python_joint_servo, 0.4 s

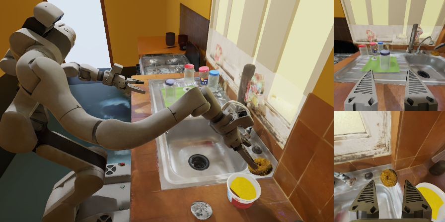R joints -4 -37 -30 -80 92 -53 -61, 753 -325 249, 65 -17 -74, -26 -97 -1, 110. L joints 127 -4 -7 -163 -6 16 -6, 340 261 284, 93 1 -36, 2 -100 2, 119. Camera 335 -846 858, 11 82 -56, 99 -14 0
right.servo_j([-0.068, -0.639, -0.517, -1.404, 1.613, -0.931, -1.057])
right.gripper.move(0.110)
left.servo_j([2.223, -0.072, -0.130, -2.836, -0.104, 0.277, -0.096])
left.gripper.move(0.119)

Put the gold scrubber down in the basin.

right.servo_j([0.030, -0.564, -0.661, -1.106, 1.399, -0.829, -0.768])
right.gripper.move(0.111)
